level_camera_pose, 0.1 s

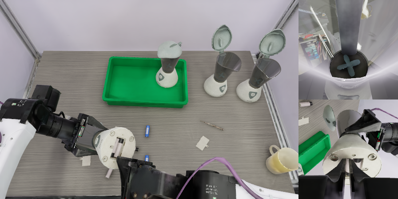R -68 546 130, -72 63 28, -67 -74 -7, 7. L -132 593 205, 76 64 -3, 31 -33 89, 61. Camera 850, 0 86 50, 100 -1 0
R483637283428563528433426493007 L467648301576564497531467589061

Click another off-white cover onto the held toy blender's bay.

R493633283431565532432426505047 L466649302574567499531467589021
